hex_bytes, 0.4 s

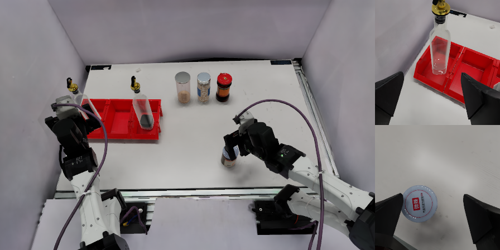R 155 820 428, -42 58 70, 85 -1 52, 86. L -412 692 465, -41 18 89, 91 0 41, 85. Camera 952, -3 85 52, 100 4 0

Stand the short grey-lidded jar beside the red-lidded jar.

6E17846B58D285775300080080080080080080000C
